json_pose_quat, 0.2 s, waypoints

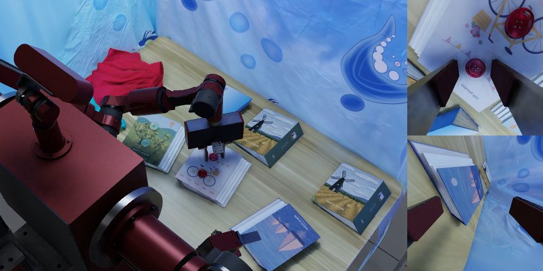R 254 -290 89, 86 -33 -39, 29 -32 90, 92. L 440 -30 50, -2 -4 -100, -81 58 0, 42. Camera -256 -593 1300, 46 40 -79, 65 -76 0
{"right": {"position": [0.254, -0.290, 0.089], "rotation": [0.423, 0.730, 0.403, 0.355], "gripper": 0.092}, "left": {"position": [0.440, -0.030, 0.050], "rotation": [0.019, 0.458, -0.889, 0.011], "gripper": 0.042}}

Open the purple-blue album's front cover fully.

{"right": {"position": [0.251, -0.293, 0.087], "rotation": [0.441, 0.720, 0.414, 0.339]}}
